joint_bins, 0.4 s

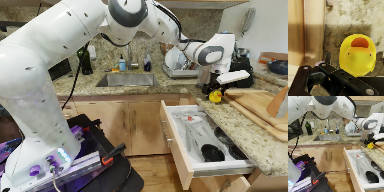R joints -1 57 -32 -69 35 130 -92, 749 -305 21, 19 -7 -98, -78 59 -20, 87. Camera 26 -439 346, 62 63 -46, 71 -70 0

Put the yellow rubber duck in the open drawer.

128 128 128 127 128 128 128 254
